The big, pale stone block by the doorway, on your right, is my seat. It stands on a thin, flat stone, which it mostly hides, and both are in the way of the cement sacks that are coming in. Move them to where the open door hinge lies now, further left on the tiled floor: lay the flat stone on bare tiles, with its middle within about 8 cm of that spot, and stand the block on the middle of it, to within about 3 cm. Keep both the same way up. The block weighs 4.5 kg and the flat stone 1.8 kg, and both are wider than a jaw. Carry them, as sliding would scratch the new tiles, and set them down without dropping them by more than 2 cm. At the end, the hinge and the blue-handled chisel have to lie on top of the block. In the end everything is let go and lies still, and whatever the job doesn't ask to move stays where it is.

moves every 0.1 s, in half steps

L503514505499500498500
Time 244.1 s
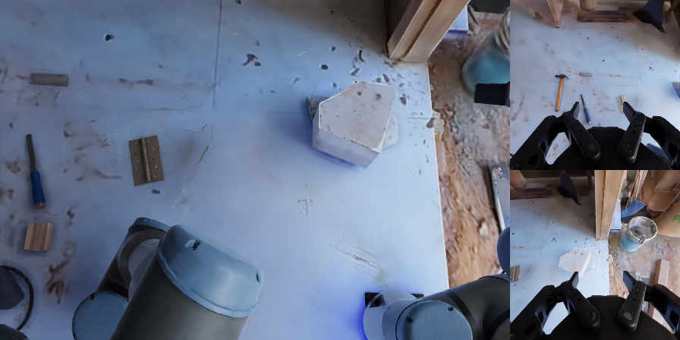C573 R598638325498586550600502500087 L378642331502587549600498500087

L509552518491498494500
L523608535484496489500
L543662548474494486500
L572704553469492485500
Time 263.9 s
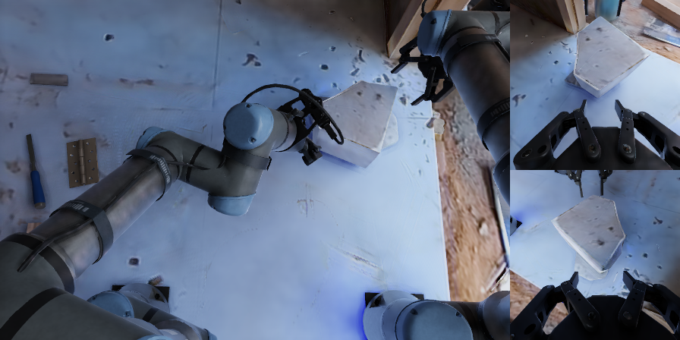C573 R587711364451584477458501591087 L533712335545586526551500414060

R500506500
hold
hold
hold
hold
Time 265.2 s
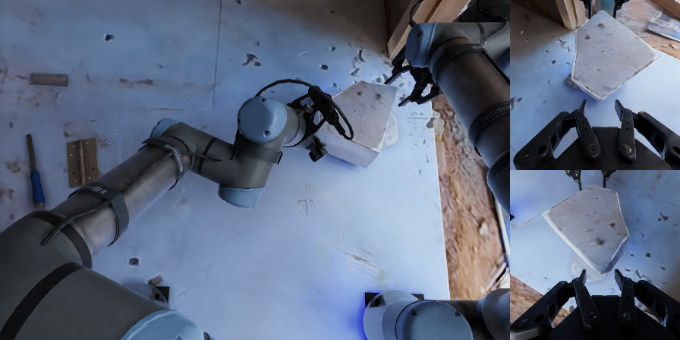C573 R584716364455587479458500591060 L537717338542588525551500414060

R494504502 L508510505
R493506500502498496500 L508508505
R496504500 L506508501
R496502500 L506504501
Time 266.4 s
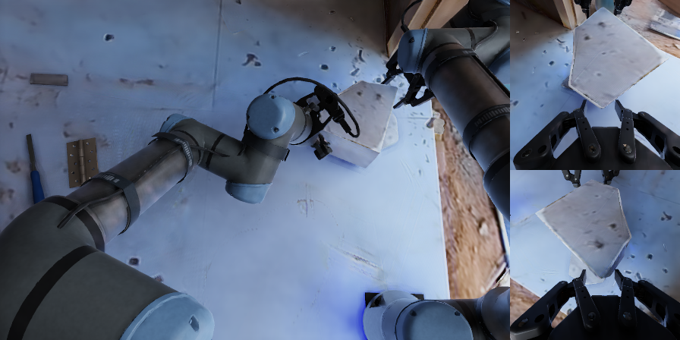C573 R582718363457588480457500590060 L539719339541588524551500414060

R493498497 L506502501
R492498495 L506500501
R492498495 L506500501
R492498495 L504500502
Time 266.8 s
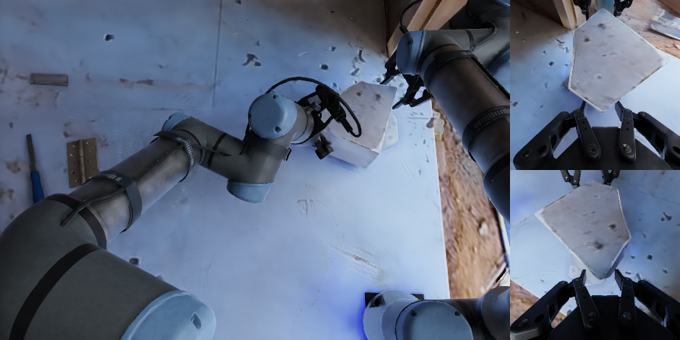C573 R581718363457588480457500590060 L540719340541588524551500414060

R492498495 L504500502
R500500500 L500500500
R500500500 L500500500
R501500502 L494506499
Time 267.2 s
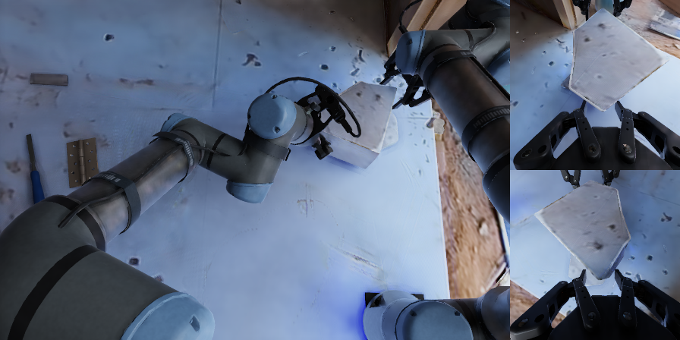C573 R581718363457588480457500590060 L540719340541588524551500414060

L494508499
L493506497
hold
hold
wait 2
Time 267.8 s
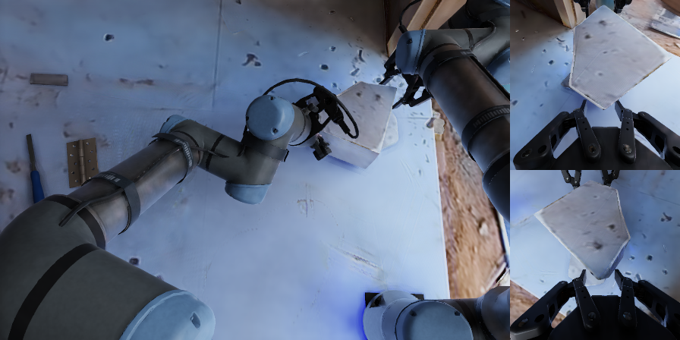C573 R581718363457588479457500590060 L539720339541588524551500414060

R503500501500500500510 L498500497
R506500501500500500510 L495500496
R504504500500506500510 L497502495500496500500
R501510497500512500500 L500504496500490500500
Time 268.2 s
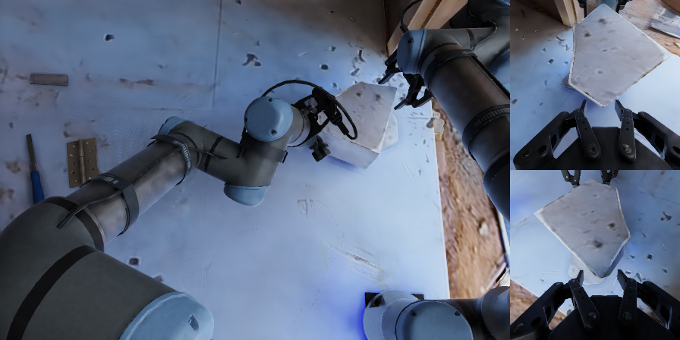C573 R582718363457588480457500590070 L538720339541588524551500414060

R497512495499516503500 L504506495500488500500
R497508495499514503500 L503506493500488500500
R497506495499514503500 L502506496498490501500
R497506495500512500500 L501506494498490501500
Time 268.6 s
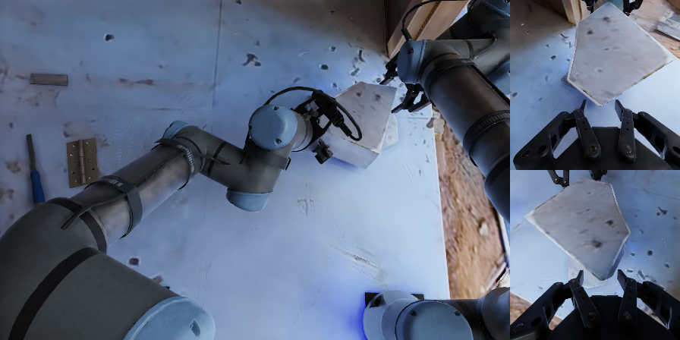C573 R581720362454587483465500594070 L539721338539588527557500418060

R498506497501512502500 L502506496500492500500
R499502498500506500500 L502506496
R499502498501506502500 L502504499500496500500
R499502498500506500500 L502504499498496501500
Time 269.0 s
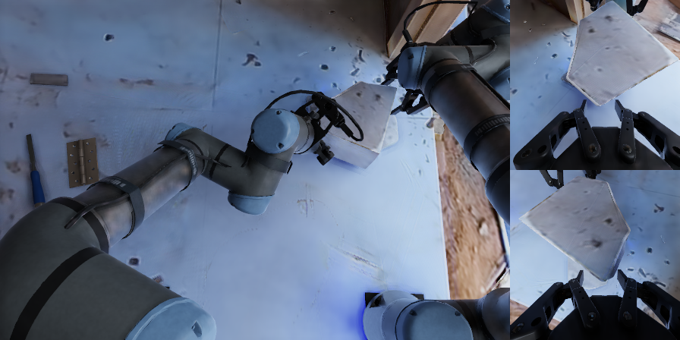C573 R581721362453587485470500596070 L539721337538588528560500420060

R498504497501508502500 L501504497498494501500
R498502497500508500500 L501504497
R498502497501506502500 L501504497500494500500
R499502498500506500500 L503504498
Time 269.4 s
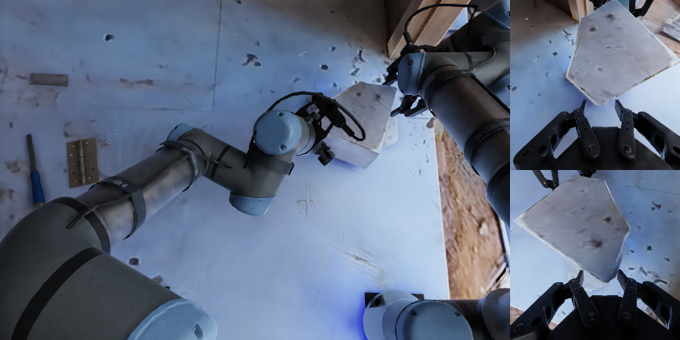C573 R581722361452587488475500597070 L539721337537588529563500422060

R497502499501506502500 L502504496500494500500
R499500498 L502502499
R496498498 L503500501
R498498497
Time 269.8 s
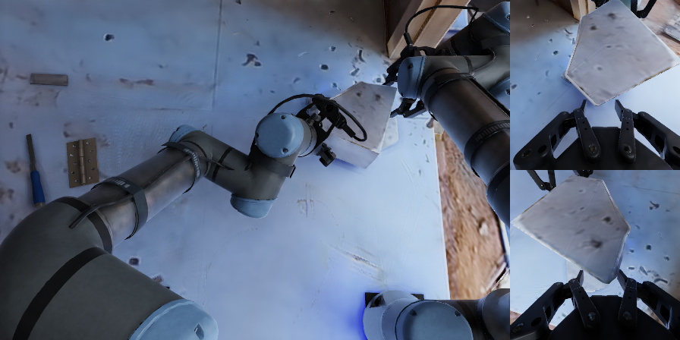C573 R580723361451587489478500597070 L539722337536588530564500423060

R496498498 L504500502
R496498498
R494496499 L504500502
R496498498 L504500502
R493498497 L504500502
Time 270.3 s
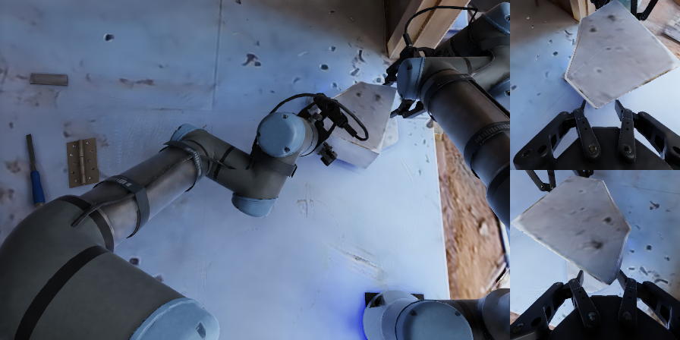C573 R580723361451587489478500597070 L540722337536588530564500424060

R493498497 L504502502
R493498497
R496498498
R496498498
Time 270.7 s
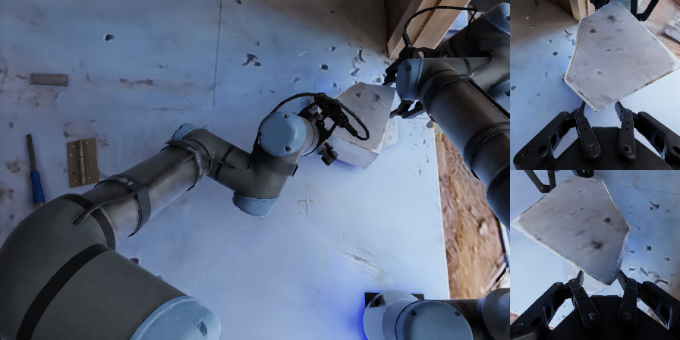C573 R579723361451587489478500597070 L541722337536588530564500424060

R496498498
R496498498
R498498497
R498498497
R498498497
R496498498
R496498498
R496498498 L501498502
R494496499 L503496501500502500500
R493496497498502501500 L504496502502504499500
R491496497 L505494504502506499500
R492496498 L505494504
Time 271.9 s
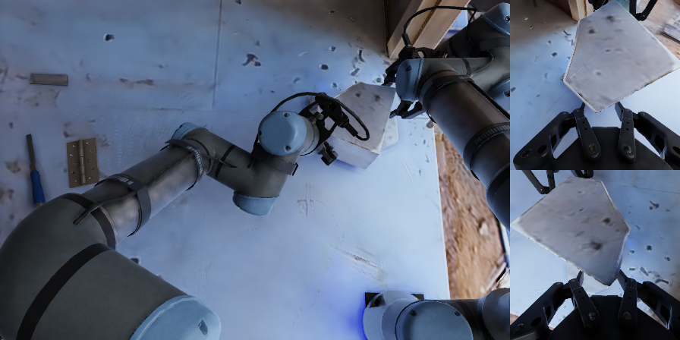C573 R579723361452587489479500598070 L541722337536589529563500422060

R492496498 L505492504
R500500500 L500500500500500500500
R500500500 L500500500
R501500502 L491500494
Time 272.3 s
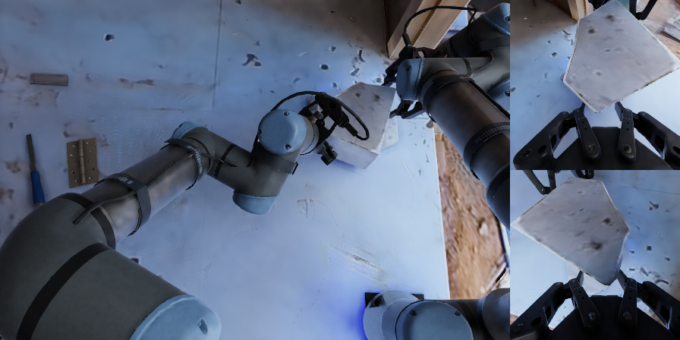C573 R579723361451587489479500598070 L540722338536589529563500422060

L486508490
L487506491
L495504496
hold
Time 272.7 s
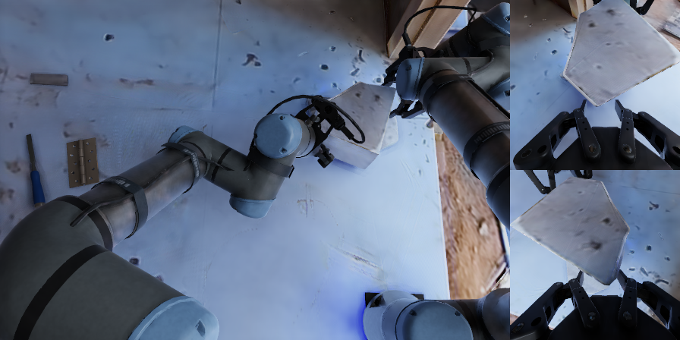C573 R579723361451587489479500598070 L539723336536589529563500422060

hold
L501498502
L504496502
L504494502
L503496501
L503496501
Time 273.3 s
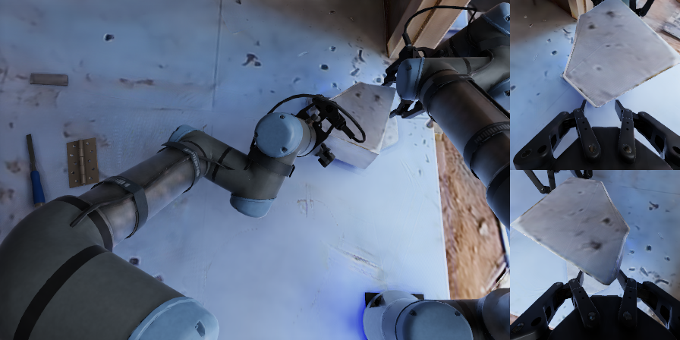C573 R579723361451586489479500598070 L539723337536589529563500422060

L504496502
L504496502
L504496502
L504498502
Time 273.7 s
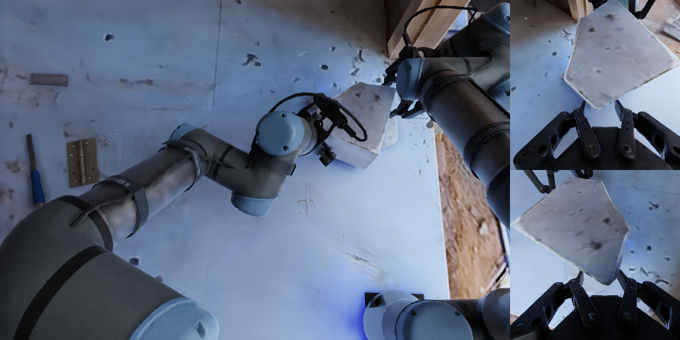C573 R579723361451586489479500598070 L540722337536589529563500422060

hold
L503500501
L503502501
R499500498
hold
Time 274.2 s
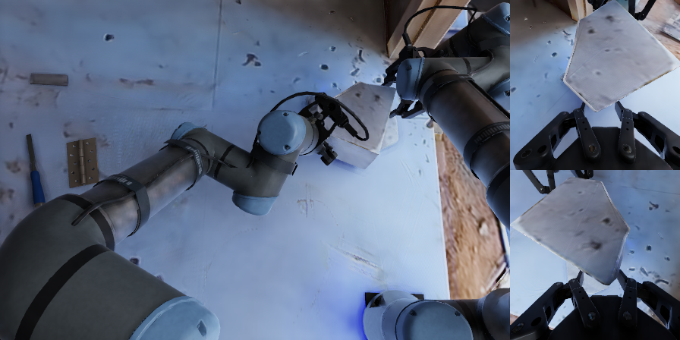C573 R579723361451586489479500598070 L540722337536589529563500422060

R497500499 L503500501
R497500499
hold
R496500498
R496498498
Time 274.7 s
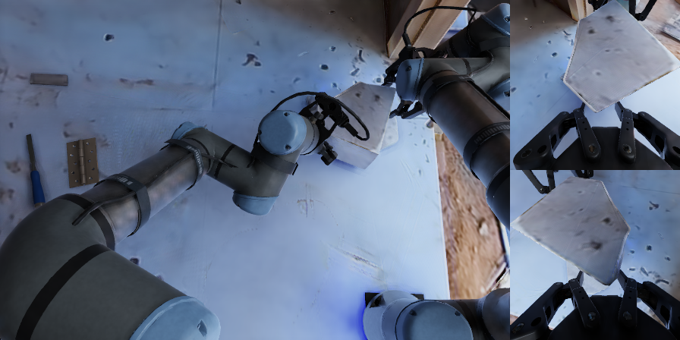C573 R579723361451587489479500598070 L540722337536589529563500422060

R496498498
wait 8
R496498498 L503498501
R496500498 L504498502501500497500
R496498498 L504498502
R496498498 L504496502
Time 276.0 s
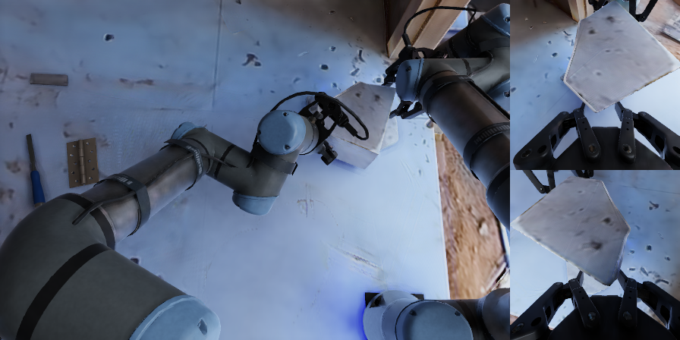C573 R579723361451587489479500598070 L540722338536588529563500422060

R495498496 L506496501
R493498497 L506494501
R493498497 L507494503502500499500
R493498497 L507492503
R493496497 L507492503
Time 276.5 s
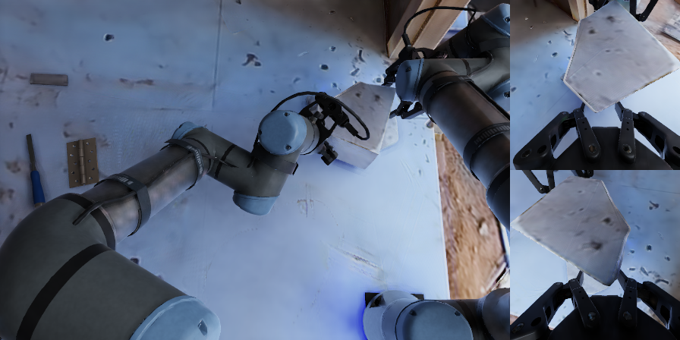C573 R579723361451587489479500598070 L541722338536589529563500423060

R492496498 L508490505
R492496498 L508490505502500496500
R492496498 L508490505
R492496498 L508490505
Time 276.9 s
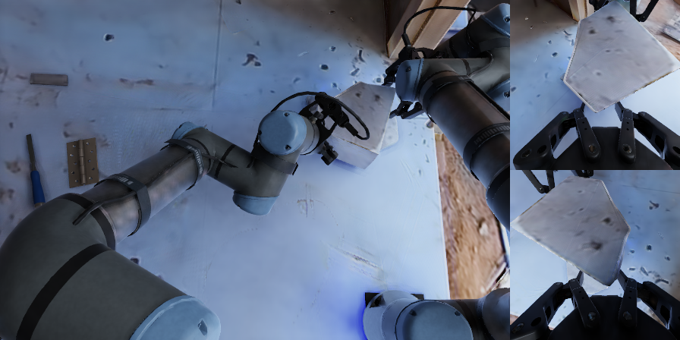C573 R579723361452587489479500598070 L541722338536588529564500423060

R491496497 L508490505
R491496497 L508490505
R492496498 L508490505
R492496498 L508490505
R491496497 L508490505
R491496497 L508490505
R492496498 L508490505
R492496498 L508490505
R492496498 L508490505
R491496497 L508490505
R491496497 L508490505
R491496497 L508488505
R492496495 L507488507
R491496497 L507488507
R492496498 L507488507505500497500
R500500500500500500500 L500500500500500500500
hold
R506506506 L493502493
